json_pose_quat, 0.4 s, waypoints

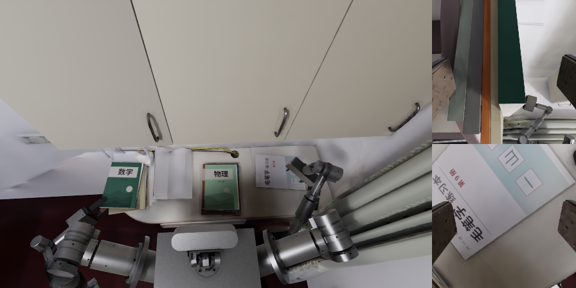R 369 -461 156, 29 -4 -96, -68 -71 -18, 78. L 291 547 51, 69 -72 -1, 1 -1 100, 78. Camera -97 -20 1296, 51 -3 -86, -5 -100 1
{"right": {"position": [0.369, -0.461, 0.156], "rotation": [0.040, -0.913, 0.380, -0.144], "gripper": 0.078}, "left": {"position": [0.291, 0.547, 0.051], "rotation": [0.654, 0.659, 0.264, 0.262], "gripper": 0.078}}

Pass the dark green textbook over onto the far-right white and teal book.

{"right": {"position": [0.370, -0.463, 0.158], "rotation": [0.040, -0.913, 0.381, -0.144], "gripper": 0.077}, "left": {"position": [0.291, 0.548, 0.051], "rotation": [0.653, 0.659, 0.264, 0.263], "gripper": 0.038}}
